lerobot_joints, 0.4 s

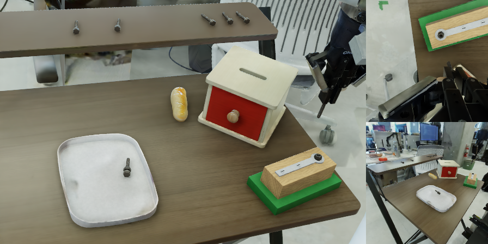R joints 4 23 -27 -115 18 140 -40, 576 -234 181, 8 -1 -100, -9 100 -1, 12. Camera -97 213 690, 74 -22 -63, -17 -98 15
{"j1.pos": 3.9, "j2.pos": 22.7, "j3.pos": -27.5, "j4.pos": -115.4, "j5.pos": 17.8, "j6.pos": 140.0, "j7.pos": -39.9, "grip.pos": 14}

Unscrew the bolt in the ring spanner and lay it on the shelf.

{"j1.pos": 6.5, "j2.pos": 20.7, "j3.pos": -25.9, "j4.pos": -115.9, "j5.pos": 21.7, "j6.pos": 145.3, "j7.pos": -35.7, "grip.pos": 0}
